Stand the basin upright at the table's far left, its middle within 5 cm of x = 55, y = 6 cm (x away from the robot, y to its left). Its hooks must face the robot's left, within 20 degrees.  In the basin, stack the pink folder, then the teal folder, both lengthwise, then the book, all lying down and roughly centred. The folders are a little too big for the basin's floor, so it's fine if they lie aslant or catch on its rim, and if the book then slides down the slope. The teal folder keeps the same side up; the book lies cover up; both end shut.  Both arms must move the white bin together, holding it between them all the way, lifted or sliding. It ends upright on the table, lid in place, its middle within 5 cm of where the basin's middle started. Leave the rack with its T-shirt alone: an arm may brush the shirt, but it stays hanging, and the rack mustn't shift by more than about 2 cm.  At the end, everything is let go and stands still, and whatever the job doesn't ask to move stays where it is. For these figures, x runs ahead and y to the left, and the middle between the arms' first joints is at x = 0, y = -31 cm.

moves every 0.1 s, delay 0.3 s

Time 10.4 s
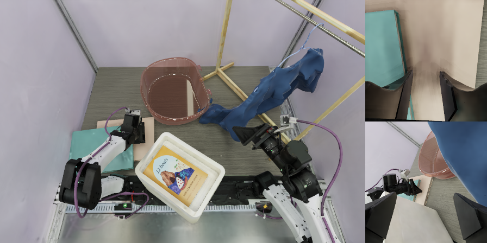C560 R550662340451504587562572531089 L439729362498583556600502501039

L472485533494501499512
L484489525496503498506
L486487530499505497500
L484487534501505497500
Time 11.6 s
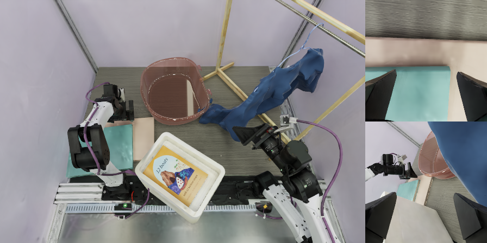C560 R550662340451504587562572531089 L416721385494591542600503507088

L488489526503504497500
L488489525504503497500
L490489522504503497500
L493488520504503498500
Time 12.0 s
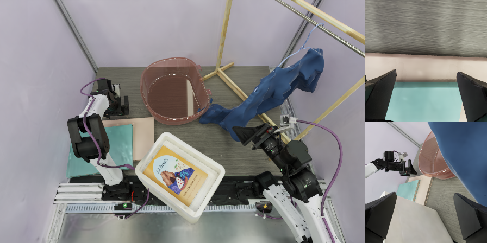C560 R550662340451504587562572531089 L409723392495592540600503507088

L495487520504502498500
L496486520505502498500
L495487519505502498500
L495487518505502498500
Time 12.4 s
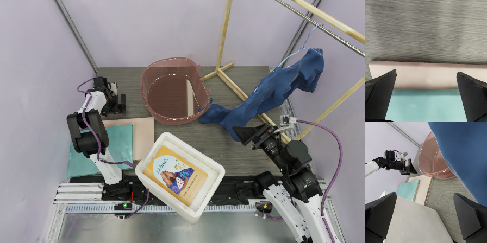C560 R550662340451504587562572531089 L405724395496592538600502506088

L496487517505502498500
L499486516505502498500
L501486514505502498500
L501485514506502498500
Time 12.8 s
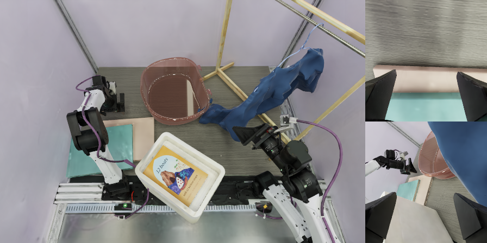C560 R550662340451504587562572531089 L403724396496593537600502506088

L501485514506502498500
L501485514506501498500
L501487513505501499500
L501492508504501499500
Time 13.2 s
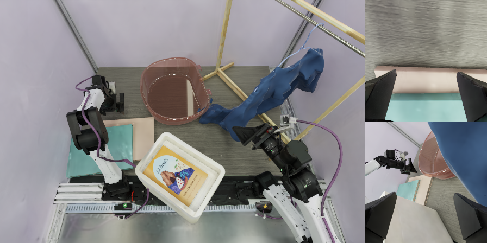C560 R550662340451504587562572531089 L403724397496593537600502506088

L501497503
hold
hold
hold
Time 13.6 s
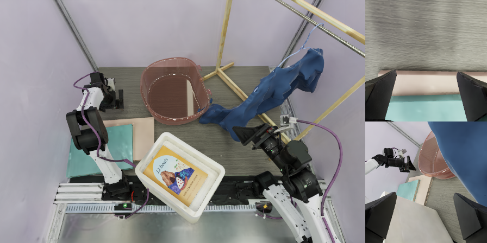C560 R550662340451504587562572531089 L403721400497591541600501505088

hold
L512497492501502500500
L524495484502504500500
L536493475502506500500
L532488480503506501500
L534483485506507501500
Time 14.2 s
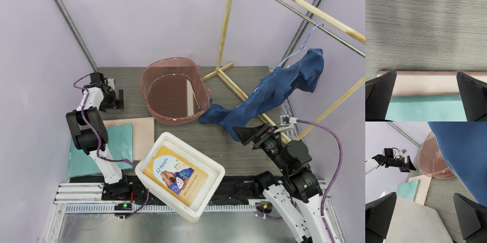C560 R550662340451504587562572531089 L404722399499591541600500504088

L534485484507506501500
L539490476505507500500
L532492481504505500500
L532490484506505500500
